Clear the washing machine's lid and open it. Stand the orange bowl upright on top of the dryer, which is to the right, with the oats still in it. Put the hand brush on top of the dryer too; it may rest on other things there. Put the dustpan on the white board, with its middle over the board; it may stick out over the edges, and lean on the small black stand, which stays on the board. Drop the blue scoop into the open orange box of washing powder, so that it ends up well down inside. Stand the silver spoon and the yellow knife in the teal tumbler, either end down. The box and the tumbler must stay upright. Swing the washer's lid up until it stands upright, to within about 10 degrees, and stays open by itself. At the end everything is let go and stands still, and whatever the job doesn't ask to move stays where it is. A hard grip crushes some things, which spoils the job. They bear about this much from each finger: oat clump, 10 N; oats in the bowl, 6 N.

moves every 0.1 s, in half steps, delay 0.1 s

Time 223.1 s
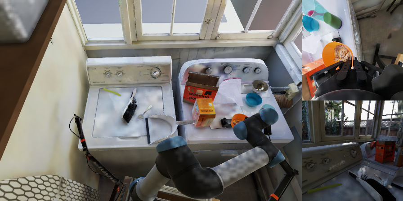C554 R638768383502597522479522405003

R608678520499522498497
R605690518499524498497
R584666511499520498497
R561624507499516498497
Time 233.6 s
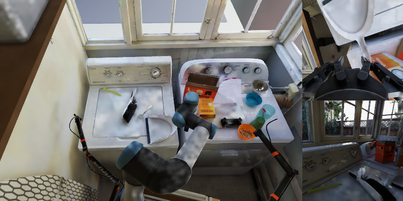C554 R556780402506600496524502597060

R457514585503432497500
R472510557503454497500
R483508537501474497500
R493506520500486500500
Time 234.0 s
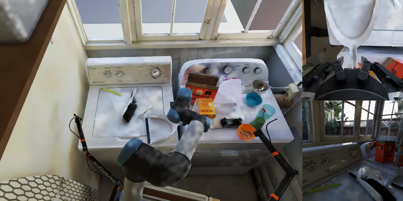C554 R550781413509600501492500600060

R498504512500494500500
R501504508
R502504506
R502504504
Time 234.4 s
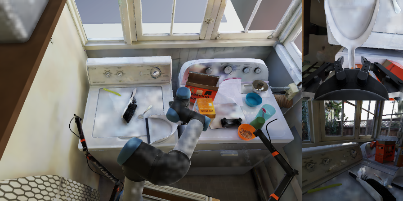C554 R549781414509600501489500599060

R502504504
hold
hold
hold
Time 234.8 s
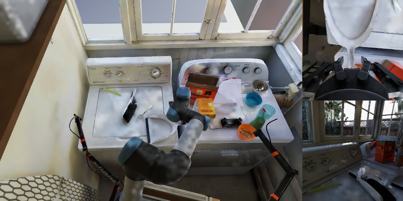C554 R549782415509600501489500599060

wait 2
R503522497
R511566491500506500500
R514588488500508500500
R514580486500506500500
R510560487
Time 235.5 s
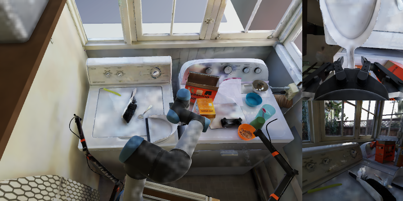C554 R550789414509600501491500600060

R507536491
R503520492
R501512493
R502506495
